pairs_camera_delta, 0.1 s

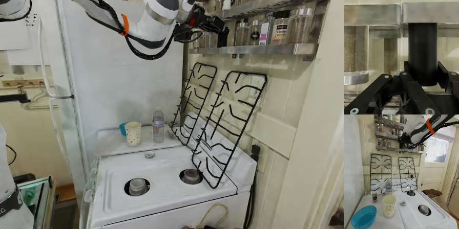R 205 -331 709, 89 25 38, -29 -33 90, 38. Camera 508, 2 -94 -34

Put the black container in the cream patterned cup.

position x=+0 y=-1 z=+0 grip=-38
